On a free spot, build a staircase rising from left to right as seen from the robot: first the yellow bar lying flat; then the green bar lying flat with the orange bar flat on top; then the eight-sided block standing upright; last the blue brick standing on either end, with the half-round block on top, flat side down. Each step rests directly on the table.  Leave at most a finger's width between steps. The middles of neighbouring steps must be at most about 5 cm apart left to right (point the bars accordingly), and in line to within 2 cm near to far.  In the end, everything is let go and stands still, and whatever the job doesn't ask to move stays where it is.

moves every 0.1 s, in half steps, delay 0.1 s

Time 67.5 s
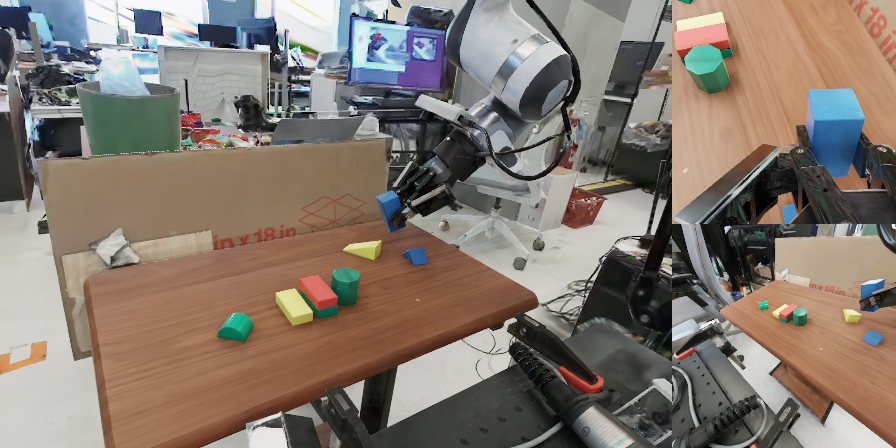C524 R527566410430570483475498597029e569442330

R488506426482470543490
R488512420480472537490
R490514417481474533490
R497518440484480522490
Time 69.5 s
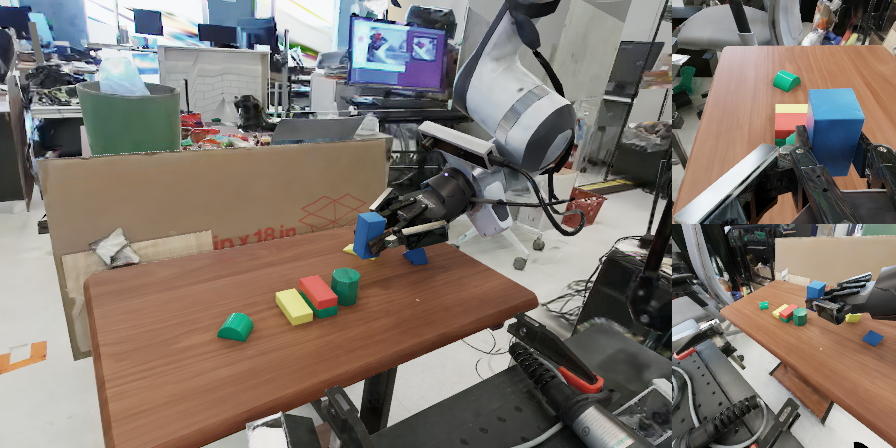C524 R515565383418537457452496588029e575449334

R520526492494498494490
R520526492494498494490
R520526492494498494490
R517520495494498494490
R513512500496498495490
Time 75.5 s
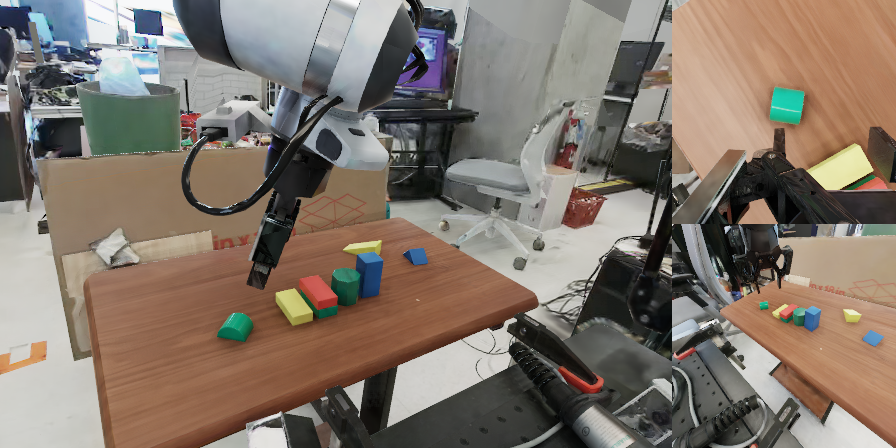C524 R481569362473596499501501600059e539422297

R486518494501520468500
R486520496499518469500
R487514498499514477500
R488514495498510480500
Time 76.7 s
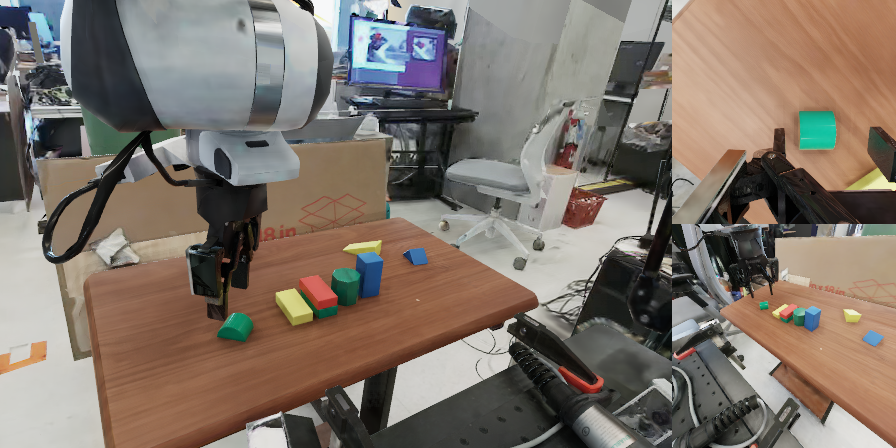C524 R474576356497600500517500599059e524431288

R505494503500502492500
R507492502500500494500
R507490502500500494500
R506490500500500494500
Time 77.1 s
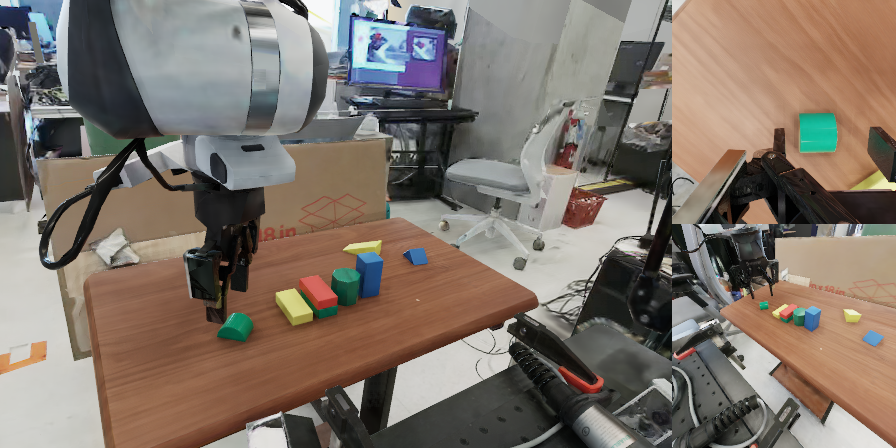C524 R474577357498600500517500599059e523431287

R504492499
R502494499
R501496498
hold
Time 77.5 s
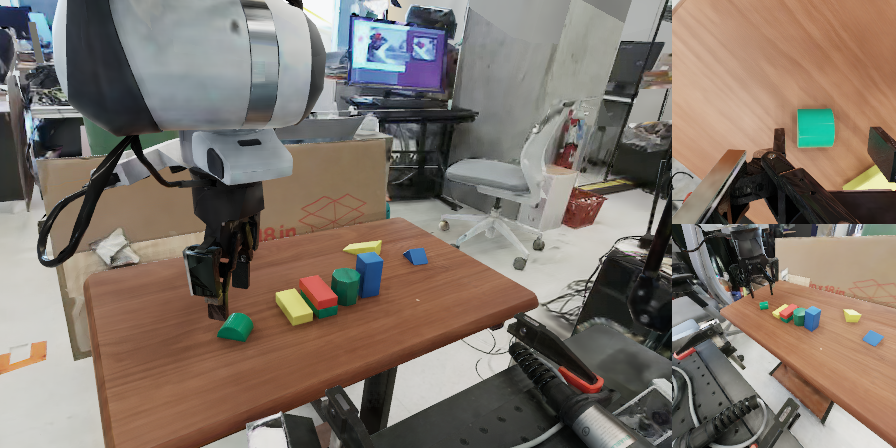C524 R475576357500600500517500599059e522431286

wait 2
R503514497
R506528494
R508538493
R508546491
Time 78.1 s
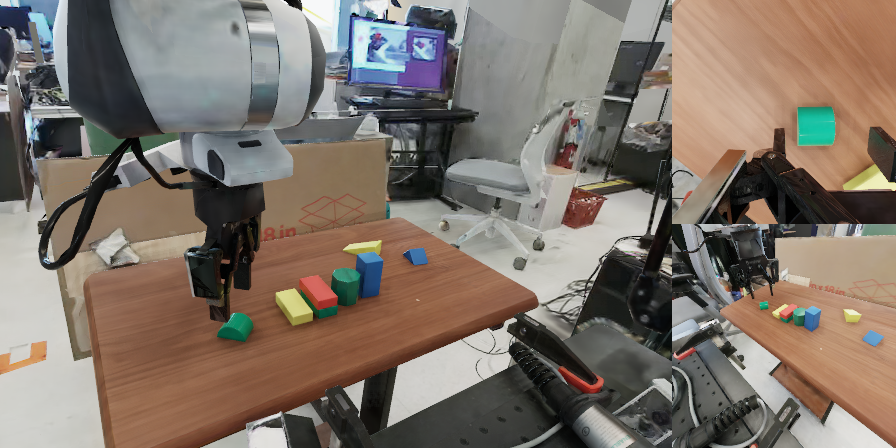C524 R476577356502600500517500599059e522432286

R502544493
R497538497
R494528500502500506500
R492520502500500508500
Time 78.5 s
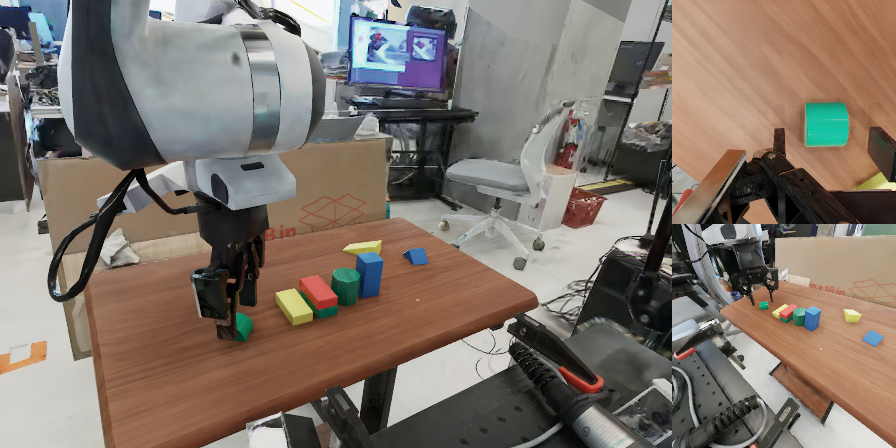C524 R478582355504600500517499599059e520434287

R490514503500500508500
R489510503500500508500
R489510503500500508500
R489510503500500508500
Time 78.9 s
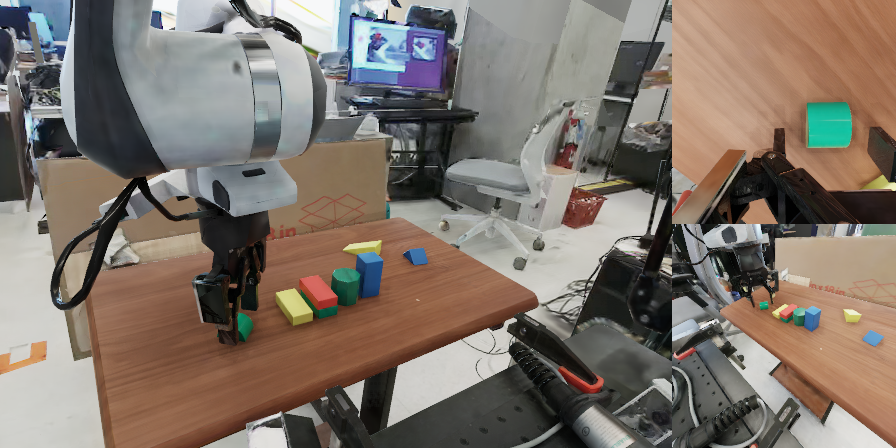C524 R478583355504600500517499599059e520435287

R489510503500500508460
R491508505500500506460
R495506504501498504460
R497504503501498502460
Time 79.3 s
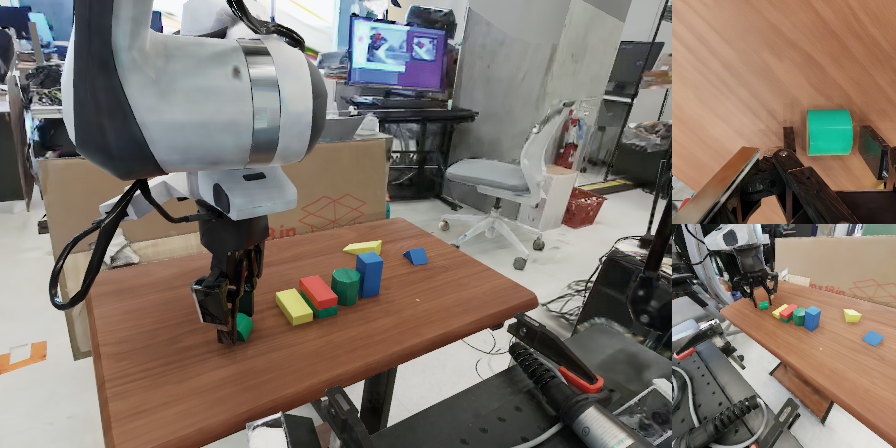C524 R477584355501600500518500598043e520435288

R498502501501498502463
R498500499500500500470
R499492498500500500470
R501482498500500500470
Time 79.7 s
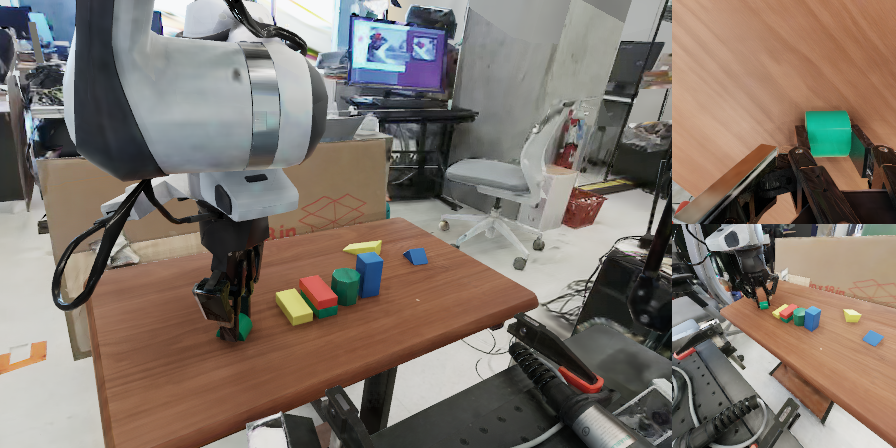C524 R476584356500600500517500599030e520435289

R517464509500492500490
R533446519500486500490
R555434531500478500490
R576428536499472498490
R590430535497468497490
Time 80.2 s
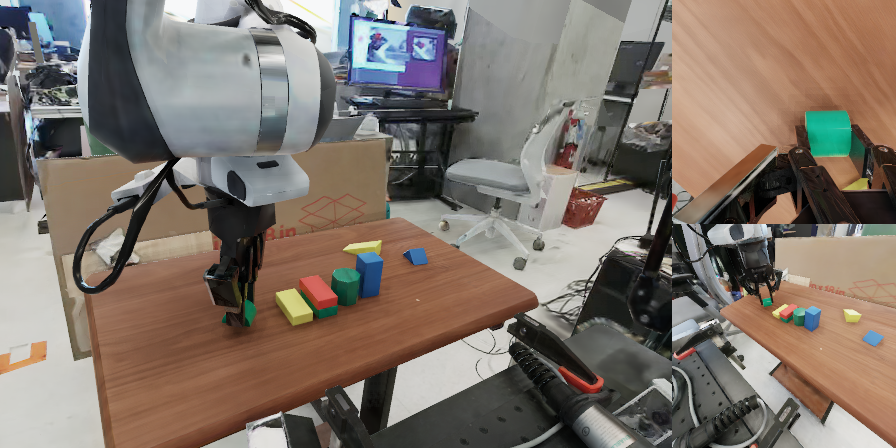C524 R478580360499600502510498599030e522433290

R595432532496466495490
R596438527494464495490
R595442525494462495490
R595448523494462495490
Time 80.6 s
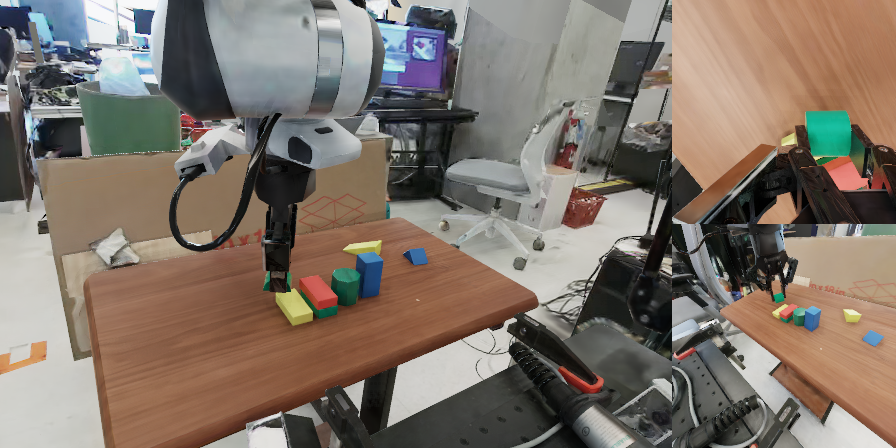C524 R489573369499600503493497600030e529428293

R597450523494462495490
R597454525496462495490
R593456524496462495490
R572464510494472495490
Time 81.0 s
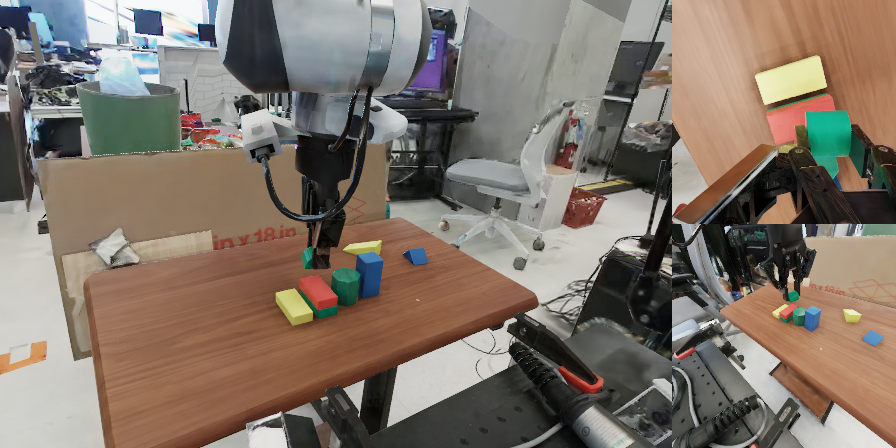C524 R501569377499600503475497597030e536425296

R564470506494476495490
R557474502494476495490
R554478500494478495490
R549480498494482495490
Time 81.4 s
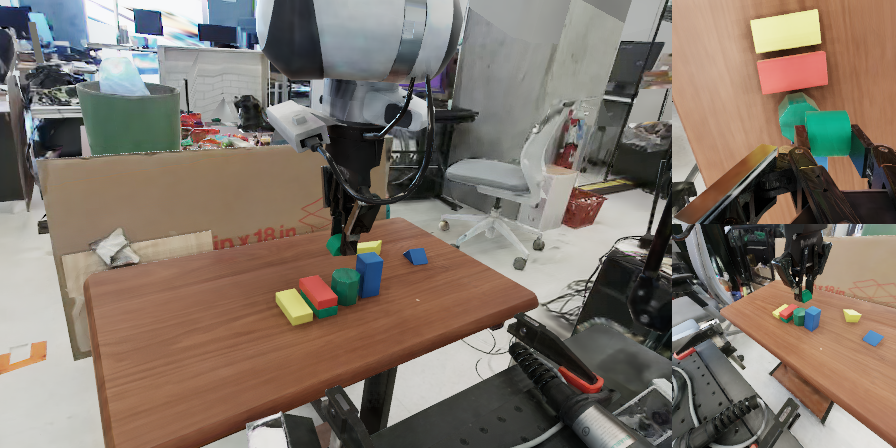C524 R509566381499600502463497593030e540423299

R544482495495484497490
R539484492495486497490
R534486490495488497490
R529488487495490497490
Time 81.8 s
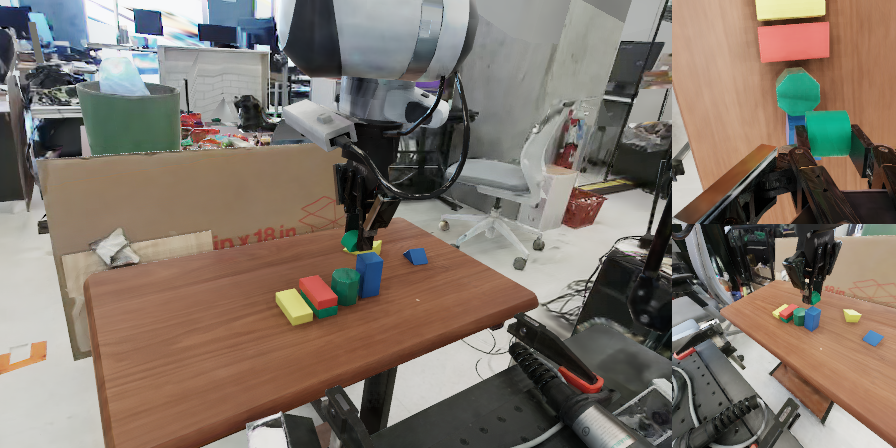C524 R514566384499600502457497590030e542423300

R528490487495490497490
R523488485495492497490
R520492483495492497490
R518498484495494497490
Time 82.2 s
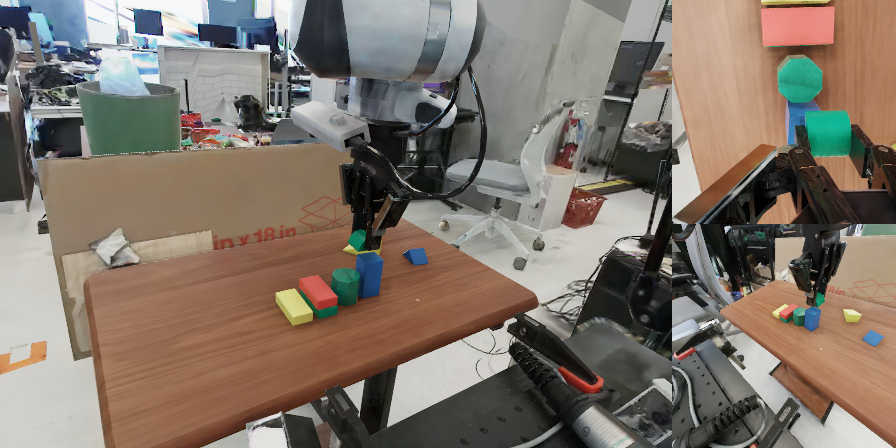C524 R516566385499600502453497588030e543423301

R516496483495496497490
R514496483497496497490
R514494483496498495490
R511494482
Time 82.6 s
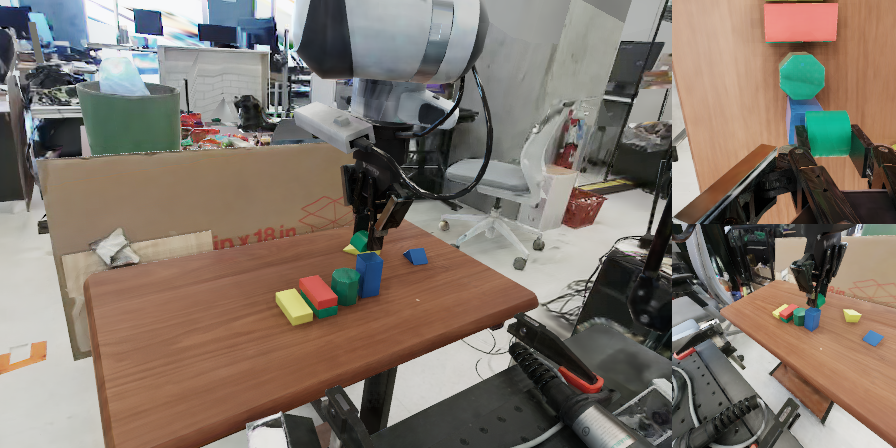C524 R517566385498600502452498588030e543423302

R512494484
R514494483
R512494484
R509492487
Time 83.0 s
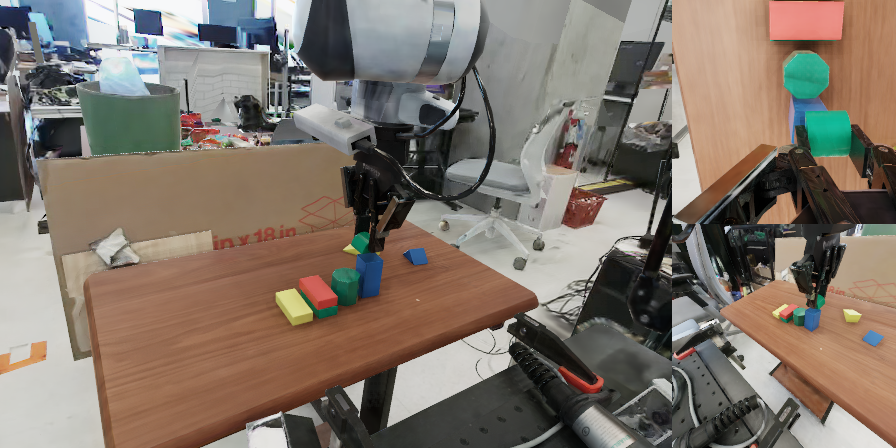C524 R518567385500600501450499587030e543423302

R505490490
R503490495
R501494498
hold
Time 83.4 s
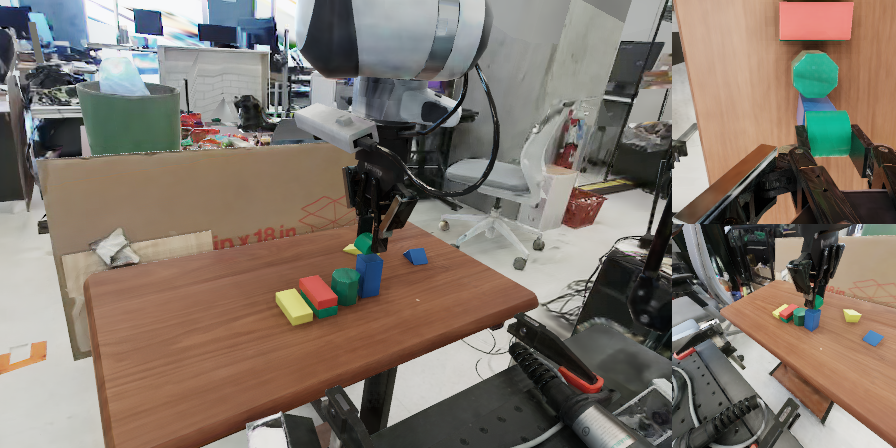C524 R518566383500600500451500587030e544422301

hold
hold
hold
hold
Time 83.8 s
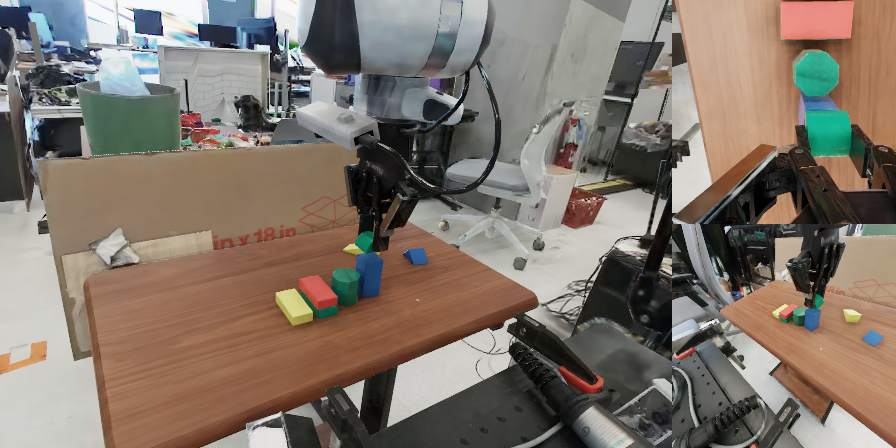C524 R519565383500600500451500587030e544421301

hold
R501502504
R501502504
R501502504
hold
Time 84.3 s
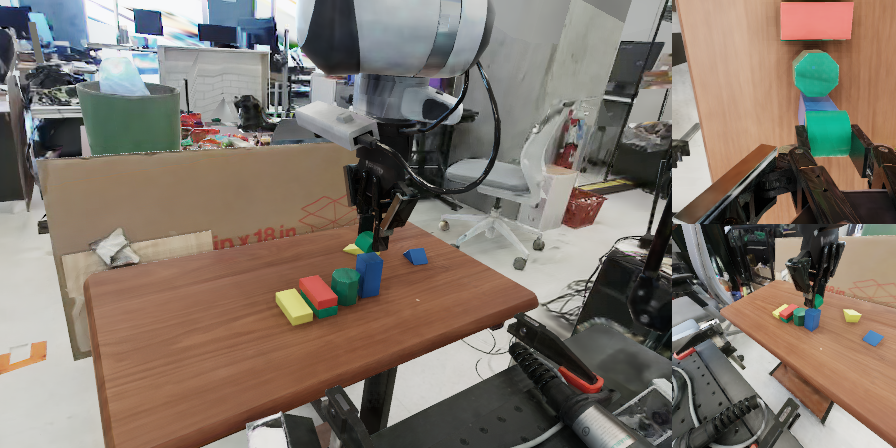C524 R519565383500600500451500587030e544421301

R501508502
R503514503
R502518501
R503522503
R501520504
R497516505
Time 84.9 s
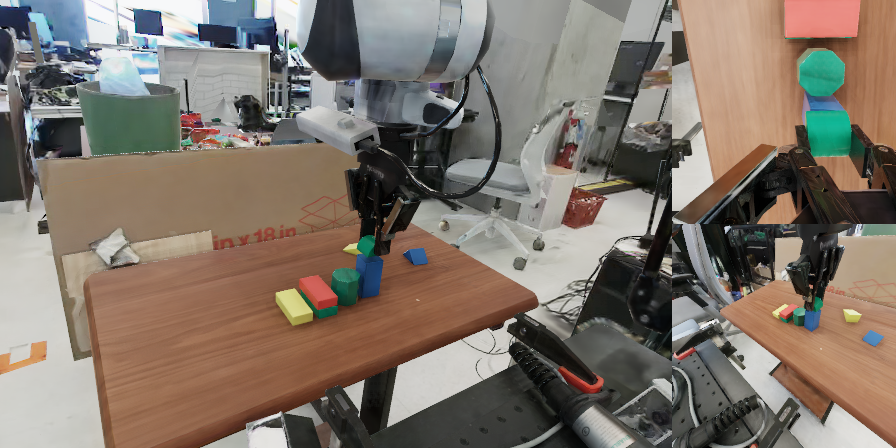C524 R519567382501600499451501587030e544422301

R496512507
R495508510
R493506511
R493506511
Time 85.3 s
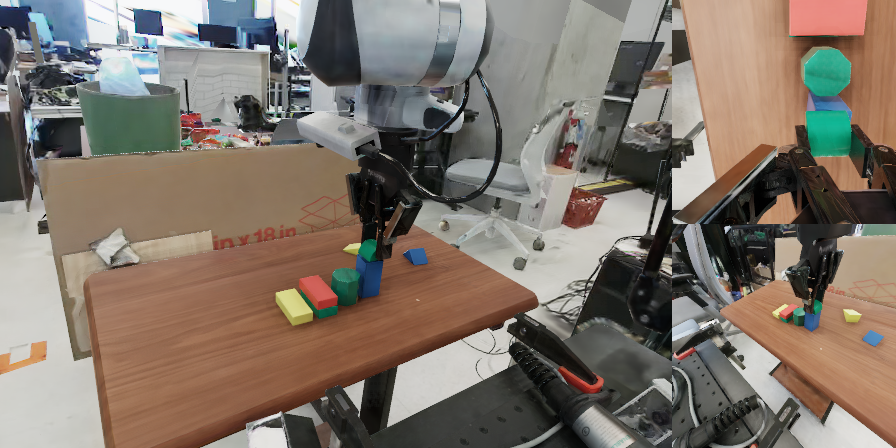C524 R520568382502600499451502587030e543423301

R493506511
R494508508
R494508506
R495508504
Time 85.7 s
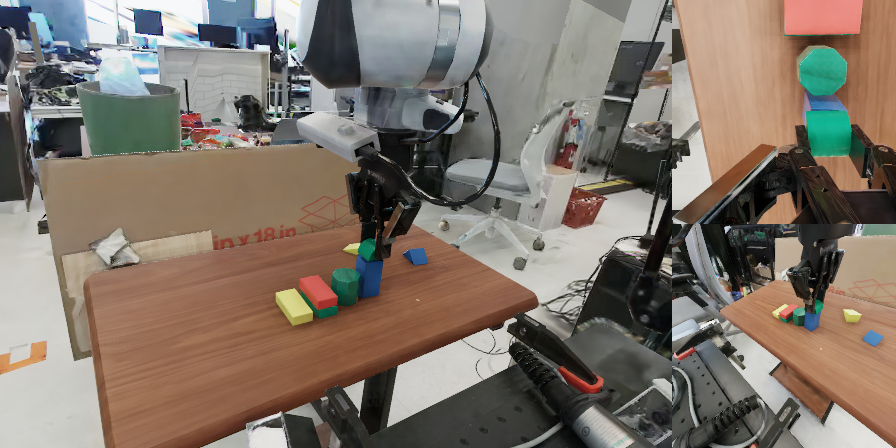C524 R520568383502600500452501588030e543423302

R497504503499498504531
R499502502499498502531
R499500502501498502531
R499498502501498502530
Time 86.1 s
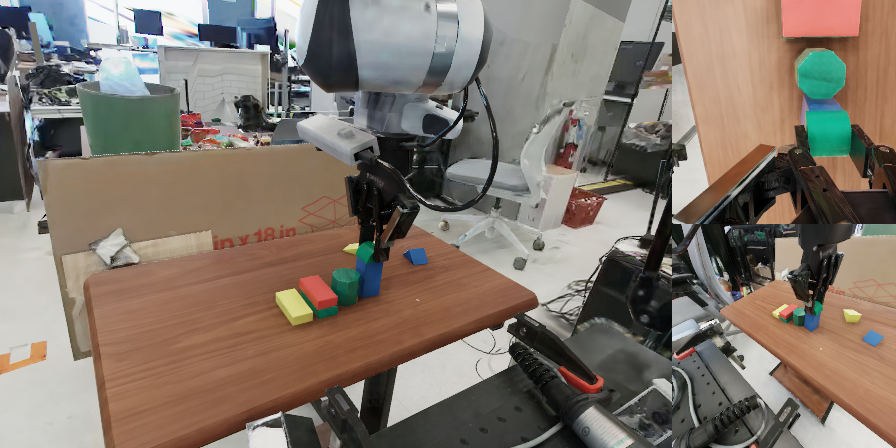C524 R519569383501600500452500588035e543423302

R498492501500498500540
R498486501500498500536
R499468498500500500527
R501452498498500501518
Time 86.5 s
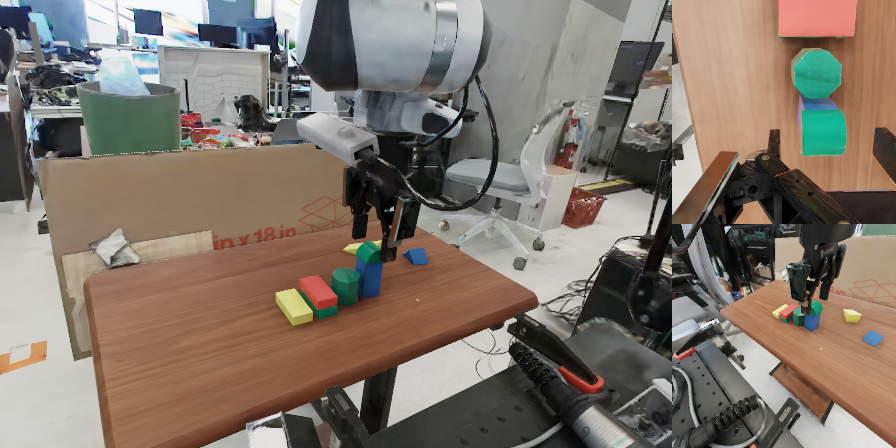C524 R519569384500600501451499587070e543423302

R504428493498500499510
R507410489
R510406486
R509408483
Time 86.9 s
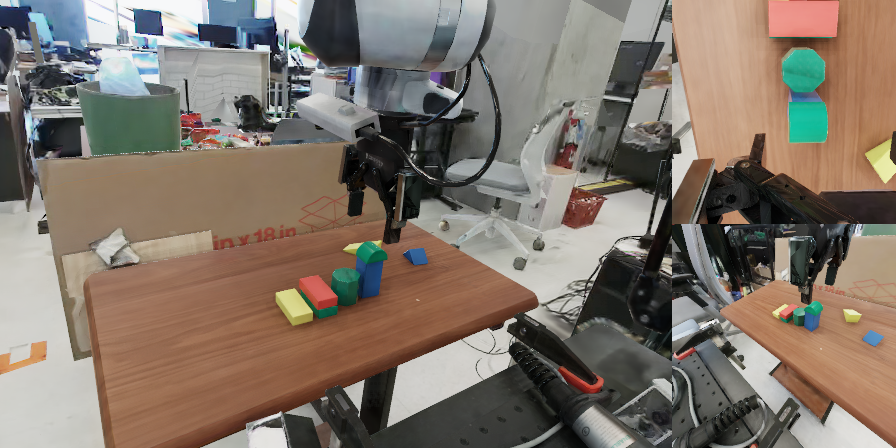C524 R518562386499600502450498587084e545420300

R510428478
R512446478496504495500
R513468475496504495500
R516482476496504495500
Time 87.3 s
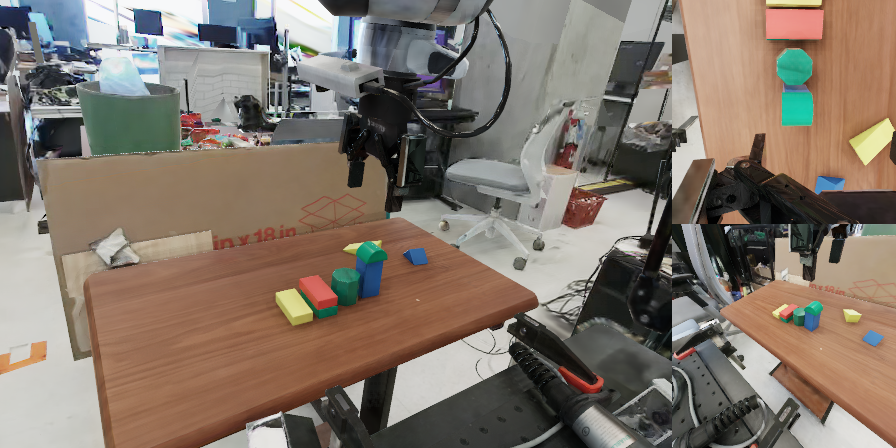C524 R517552386497600502450497587084e549416296

R518490476496504493500
R518490476498504492500
R516490478498504492500
R516490478498504494500
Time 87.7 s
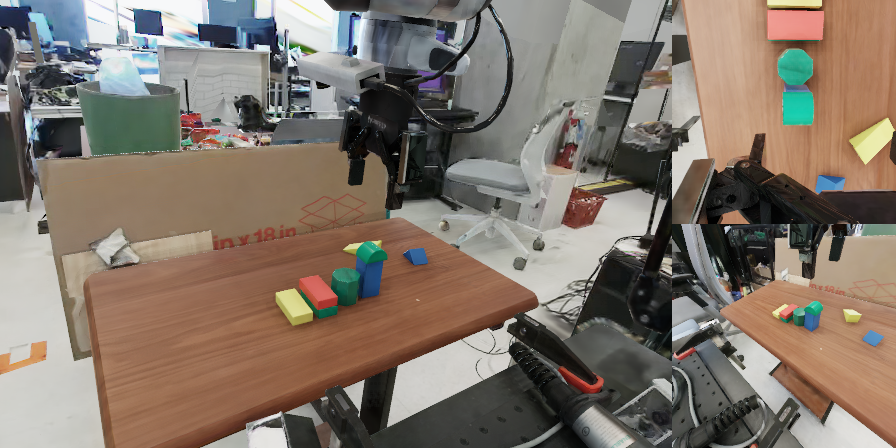C524 R517552386498600501450498587084e550416296

R513490479
R508490485
R505492490
R501496498
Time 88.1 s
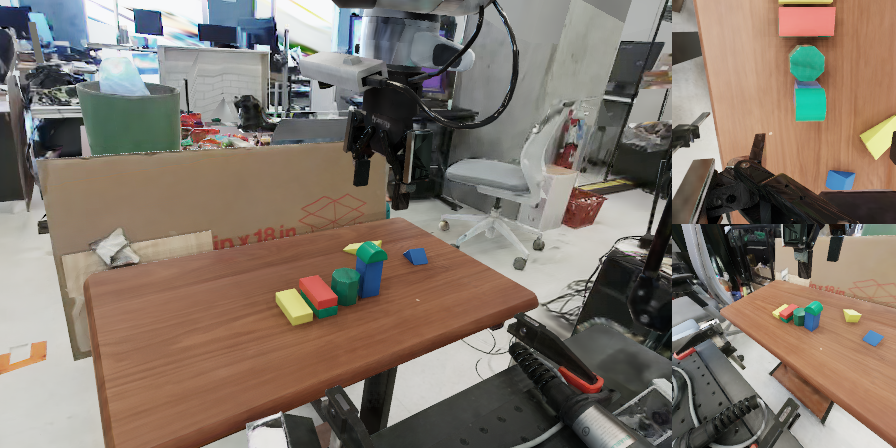C524 R519551383500600501451499587084e550415294

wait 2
R499504502
R499504502
R499504504
R499504504
R499504504
R499504504
R499504504
R499504504
R499502504
R499502504
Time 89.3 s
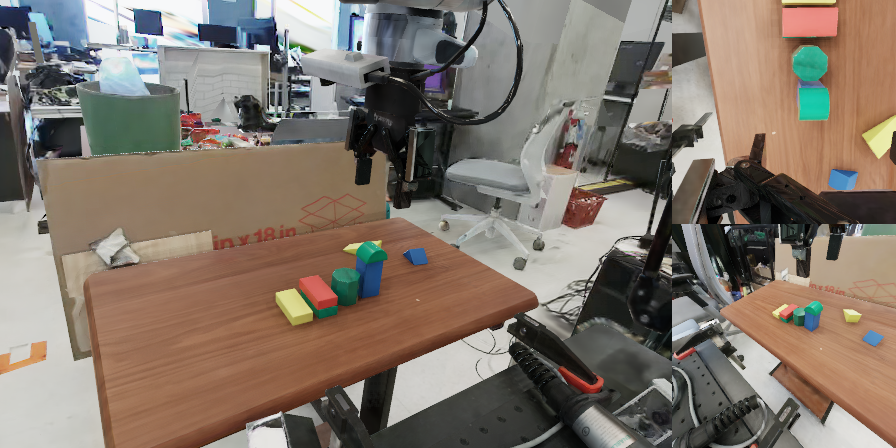C524 R519550383500600500452500587084e551414294

R497500505
R497500505
R497500505
hold
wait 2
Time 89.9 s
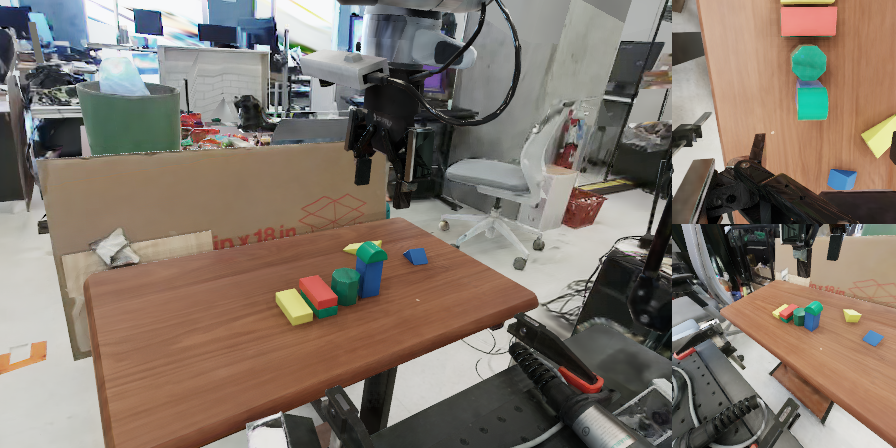C524 R519550383500600501451500587084e551414294

hold
hold
hold
hold
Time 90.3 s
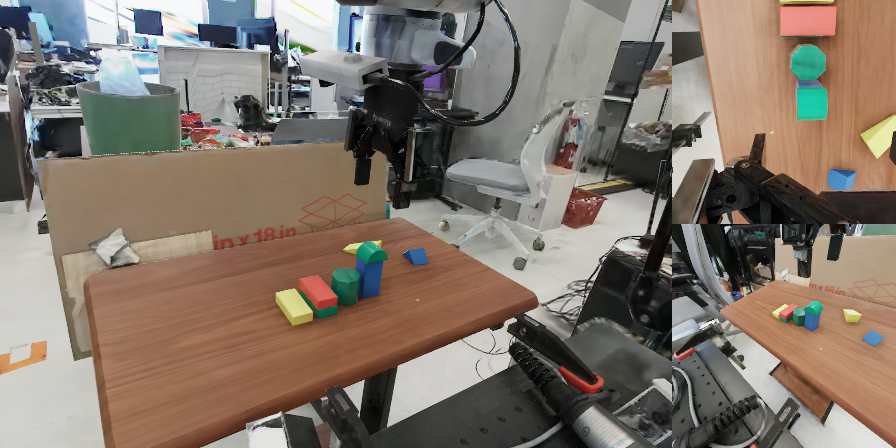C524 R519550383500600501451499587084e551414294

hold
hold
hold
hold
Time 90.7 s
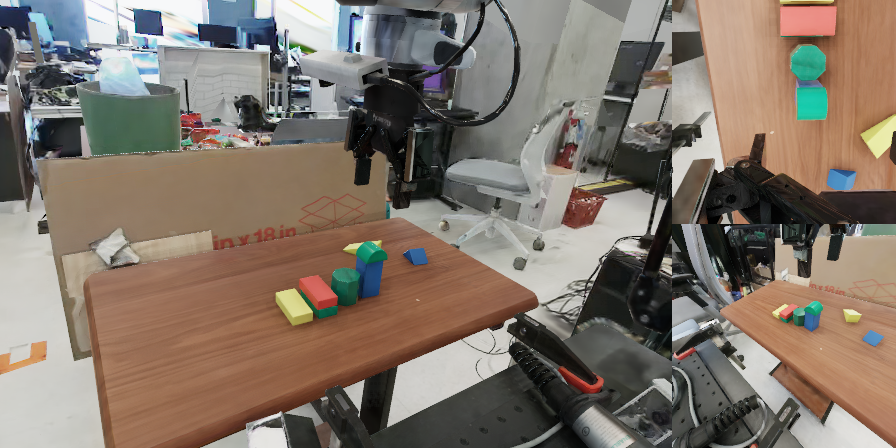C524 R519550383500600501451499587084e551414294

hold
hold
hold
hold
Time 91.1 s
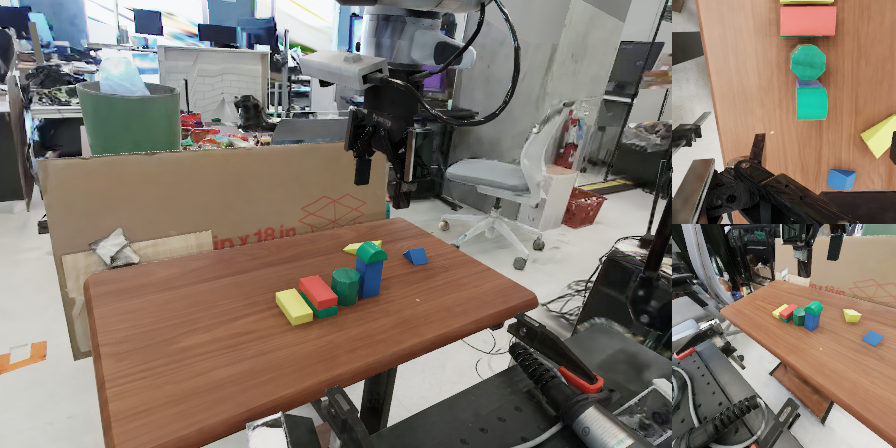C524 R519550383500600501451499587084e551414294

done
